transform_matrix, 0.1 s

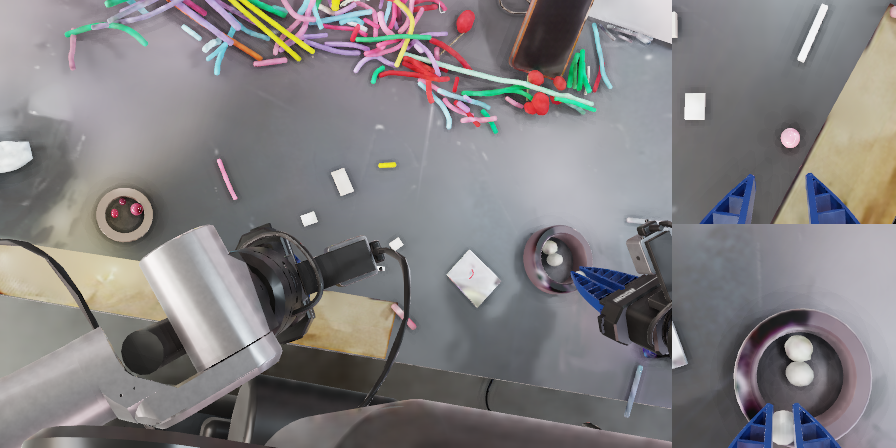R 267 -294 73, 38 28 -88, 60 -80 0, 10. L 199 75 55, 25 -40 -88, -85 -53 0, 26. Camera 100 233 855, 20 -23 -95, 16 -95 27
right matrix: 0.707 0.596 0.381 0.267 0.526 -0.803 0.280 -0.294 0.473 0.002 -0.881 0.073; gripper: 0.010
left matrix: 0.468 -0.846 0.254 0.199 -0.746 -0.532 -0.399 0.075 0.474 -0.003 -0.881 0.055; gripper: 0.026

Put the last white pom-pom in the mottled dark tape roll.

right matrix: 0.711 0.590 0.383 0.267 0.521 -0.808 0.276 -0.301 0.472 0.004 -0.882 0.069
left matrix: 0.458 -0.853 0.249 0.199 -0.752 -0.522 -0.402 0.071 0.473 -0.003 -0.881 0.051; gripper: 0.027
